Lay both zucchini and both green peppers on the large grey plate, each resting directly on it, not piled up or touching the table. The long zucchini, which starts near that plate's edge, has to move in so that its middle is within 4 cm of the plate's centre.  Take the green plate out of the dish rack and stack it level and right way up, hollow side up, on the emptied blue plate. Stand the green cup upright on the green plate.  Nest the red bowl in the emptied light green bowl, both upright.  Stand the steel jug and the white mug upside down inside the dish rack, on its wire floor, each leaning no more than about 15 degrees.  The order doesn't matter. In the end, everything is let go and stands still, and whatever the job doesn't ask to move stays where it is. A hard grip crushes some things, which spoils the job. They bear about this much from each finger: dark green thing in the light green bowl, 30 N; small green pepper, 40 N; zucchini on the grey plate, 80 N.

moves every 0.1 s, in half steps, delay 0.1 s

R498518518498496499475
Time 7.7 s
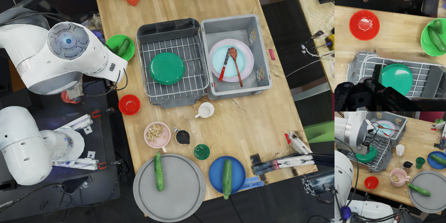C581 R448677314494598521465478591088e352597238

R496534536498492499475
R495566568497484498478
R491590596497478498488
R488610616496472500500
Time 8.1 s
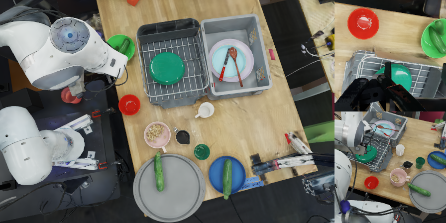C581 R448684320495598518459482589063e356595241

R486620626496470500500
R488622630496470500500
R491620634494468501500
R493616638494468501500
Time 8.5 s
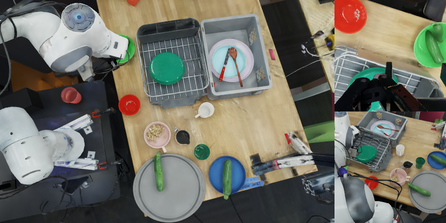C581 R445700335495599514448486584063e369591249

R499616639494468501500
R500618642494470501500
R499622644494472501500
R498624645494472501500
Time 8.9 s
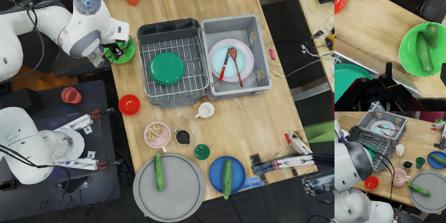C581 R443719354495600509432490573063e391591265

R496628644494474501500
R497632628496480502500
R499634613497484501500
R505614581497492501500
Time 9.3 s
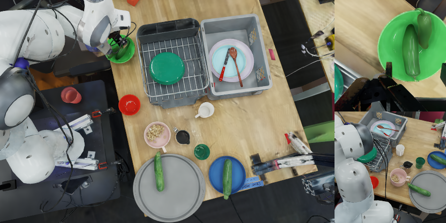C581 R440737370494600505423492563063e411599280

R510594556
R514556535
R516524524
R516504520
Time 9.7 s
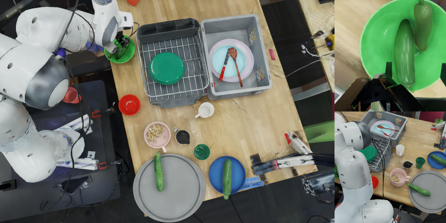C581 R440750375492600504421491561063e420606289

R515494517
R513494513
R512496510
R509498508
